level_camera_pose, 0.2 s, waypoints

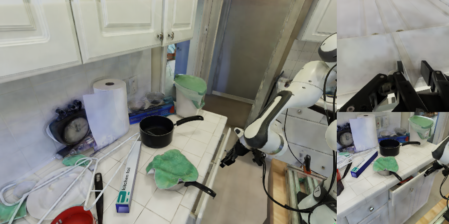R 339 676 613, -45 89 3, -46 -20 -86, 33. Camera 598, 3 52 86, 100 -6 0
R585669403455589503454480414033

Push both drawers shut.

R573670411447585508454479414034
